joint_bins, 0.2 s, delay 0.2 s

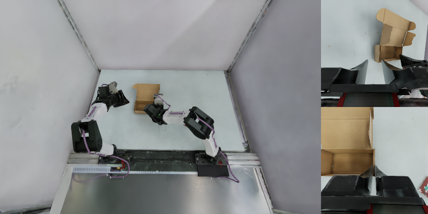R joints 57 118 73 -6 48 42, 346 31 57, 86 -4 -51, -4 -100 1, 8. L joints 6 83 50 -15 24 -13, 360 267 120, 66 -34 -67, -1 -89 45, 46. Camera -179 2 985, 50 2 -87, 1 -100 -1

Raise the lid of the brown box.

128 128 128 128 128 128 0 130 155 149 148 143 120 183
